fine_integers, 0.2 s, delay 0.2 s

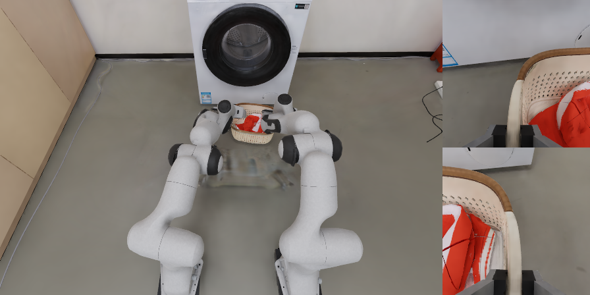R 784 -248 163, 32 -7 -95, -19 -98 1, 11. L 837 39 165, 57 -11 -82, -18 -98 0, 11. Camera -200 39 1307, 57 4 -82, 2 -100 -3
78372,-24792,16252,30435,-2913,5080,1104,83705,3880,16482,29307,-2640,9265,1089

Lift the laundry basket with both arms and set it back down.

78673,-24765,15829,30490,-2964,5271,0,84180,3516,16159,29149,-2892,9523,0
